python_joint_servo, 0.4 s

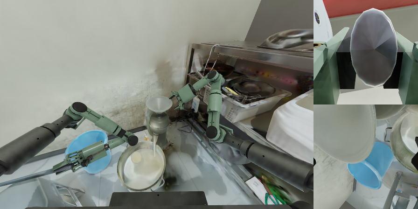R joints 158 -99 -49 -69 7 110 57, 744 -118 675, 28 59 -76, -72 -39 -57, 75. L joints 9 80 35 -82 -133 127 68, 311 448 630, -58 81 10, 17 0 99, 15. Torso joints 229. Base. Camera 102 -3 1129, 81 0 -58, -1 -100 -2
right.servo_j([2.764, -1.730, -0.861, -1.201, 0.125, 1.925, 0.994])
right.gripper.move(0.075)
left.servo_j([0.164, 1.403, 0.608, -1.428, -2.324, 2.220, 1.179])
left.gripper.move(0.015)
torso.move(0.229)
base.move(0.000, 0.000, 0.000)

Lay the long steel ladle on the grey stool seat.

left.servo_j([0.159, 1.487, 0.749, -1.289, -2.547, 2.201, 1.046])
left.gripper.move(0.000)
